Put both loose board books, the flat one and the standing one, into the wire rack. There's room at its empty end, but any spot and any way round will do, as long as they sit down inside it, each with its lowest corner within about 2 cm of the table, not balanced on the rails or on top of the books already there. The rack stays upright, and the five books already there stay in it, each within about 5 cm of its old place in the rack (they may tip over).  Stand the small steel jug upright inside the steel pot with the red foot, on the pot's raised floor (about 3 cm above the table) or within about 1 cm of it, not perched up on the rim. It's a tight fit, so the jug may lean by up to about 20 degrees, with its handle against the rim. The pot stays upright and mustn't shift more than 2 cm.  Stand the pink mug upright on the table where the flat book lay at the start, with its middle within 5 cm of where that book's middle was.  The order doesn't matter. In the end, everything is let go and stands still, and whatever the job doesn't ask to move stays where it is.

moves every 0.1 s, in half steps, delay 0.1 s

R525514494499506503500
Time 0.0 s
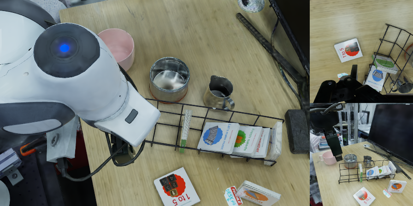C564 R490670315512598513485489598089e370575283

R551528490499510503500
R579538483497516503500
R572532483497514503500
R580534482497516505493
R589534482497518505493
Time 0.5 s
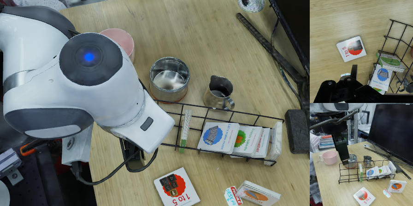C564 R497675314511599511490490599088e378573285

R598536479497520503495
R605542479497520505500
R609546480497520505500
R609546480497522505500
R586534485499516503500
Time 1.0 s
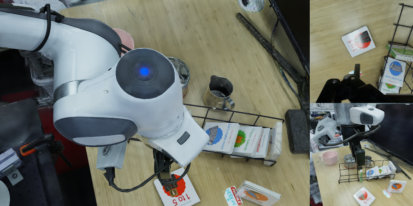C564 R512683310508599508501492600081e397571291

R586532487499516503493
R588532486499518503493
R598536483499520503495
R579528485501516502500
R583532484499518503500
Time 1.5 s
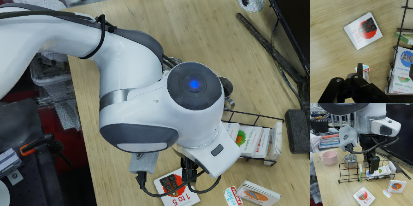C564 R524689308506600506509494599074e412572295

R587534484499518503500
R598538483499520503500
R578528487500516500500
R582532486499516503492
R586534485499518503492
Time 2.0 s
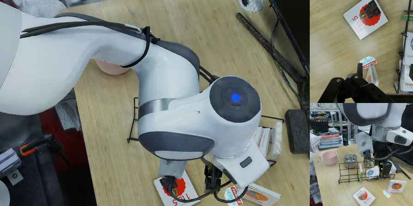C564 R537696305505600504518496598073e427577299

R597536481499520503494
R575528486499516504500
R577532486499516504500
R579532485500518506500
R585532483498518507500
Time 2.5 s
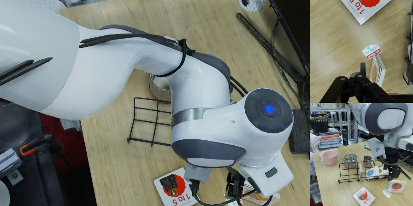C564 R550703302504600502526497596066e440584301

R571526486500516506500
R566524489500514506494
R558520492500514506494
R552516492499512504495
R548512493501512504500
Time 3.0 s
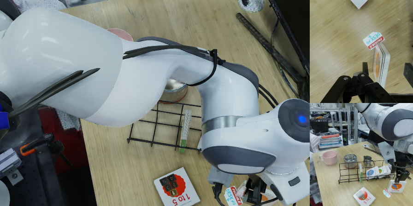C564 R560708300502600500533499594060e450592303

R540510493501510504500
R534506493501510504500
R530504495501508504500
R528504495501508504500
R526502496501508504500
